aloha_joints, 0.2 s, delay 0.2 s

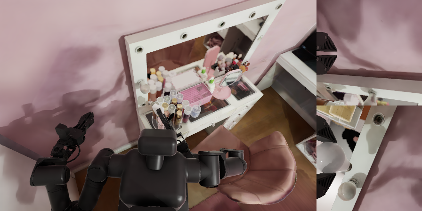R joints -23 -53 86 -138 102 56 21, 378 -14 264, 86 48 16, -32 26 91, 61. L joints 38 20 110 -159 99 68 -22, 267 356 378, 94 -22 -27, -23 -97 -1, 7. Camera -169 -7 1225, 52 0 -85, 4 -100 2
[0.668, 0.355, 1.927, -2.775, 1.726, 1.182, -0.378, 0.07, -0.402, -0.923, 1.507, -2.400, 1.788, 0.973, 0.367, 0.56]

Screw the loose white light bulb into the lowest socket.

[0.668, 0.355, 1.927, -2.775, 1.726, 1.182, -0.378, 0.07, -0.492, -0.642, 1.473, -2.191, 2.253, 0.574, 0.949, 0.47]
